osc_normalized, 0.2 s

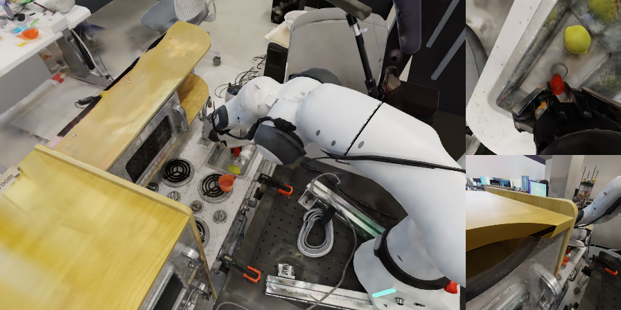R 567 -348 -44, 0 0 -100, 75 66 0, 36. Camera 240 315 922, 27 -53 -80, -89 -45 -1

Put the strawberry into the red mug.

[-0.024, 0.002, 0.156, 0.000, 0.000, 0.000, 0.99]
